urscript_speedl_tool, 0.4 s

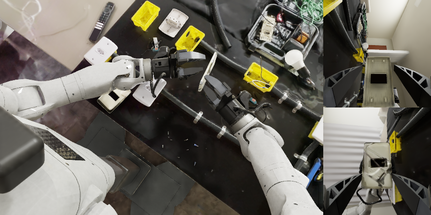R 138 685 251, -59 8 80, 8 100 -4, 72. L 130 690 324, 99 -7 10, -8 -100 4, 90. Camera 826, 0 97 24, 100 0 0

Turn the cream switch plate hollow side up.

speedl(in_tool([0.000, 0.000, 0.000, 0.00, 0.00, 0.00]), a=5) # right
rq_move(97) # right
speedl(in_tool([-0.011, 0.001, 0.022, 0.00, 0.00, 0.00]), a=5) # left
rq_move(0) # left
